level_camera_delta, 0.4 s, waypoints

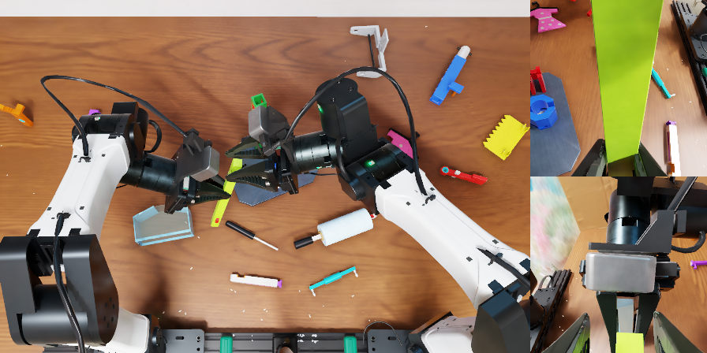R -48 636 242, -97 25 -9, -5 17 98, 36. L -73 724 229, 87 49 -9, 1 -20 -98, 14. Camera 909, 0 94 33, 100 0 0

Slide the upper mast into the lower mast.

R502514500498503497499 L500501499499499500486
